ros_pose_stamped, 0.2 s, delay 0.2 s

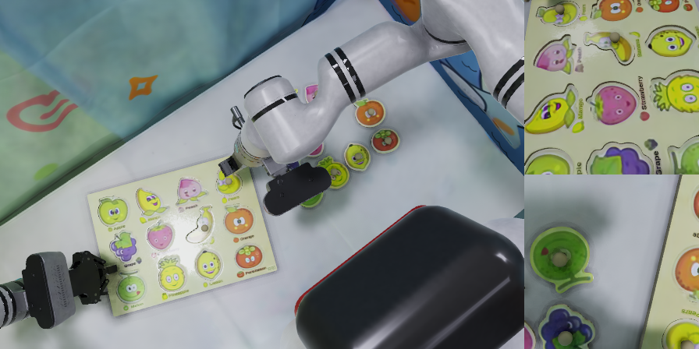R 313 -22 56, 12 12 -99, 12 98 13, 23. L 307 273 18, -10 -49 -87, -90 42 -13, 0. Camera 164 45 864, 14 -10 -99, -61 -80 0
right_pose: {position: {x: 0.3125, y: -0.0217, z: 0.0560}, orientation: {x: 0.064, y: 0.994, z: 0.064, w: 0.059}}
right_gripper: {position: 0.0234}
left_pose: {position: {x: 0.3074, y: 0.2727, z: 0.0179}, orientation: {x: 0.503, y: -0.824, z: 0.189, w: 0.177}}
left_gripper: {position: 0.0000}

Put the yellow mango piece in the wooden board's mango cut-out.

right_pose: {position: {x: 0.3357, y: -0.1289, z: 0.0601}, orientation: {x: 0.479, y: 0.864, z: 0.157, w: 0.007}}
right_gripper: {position: 0.0236}
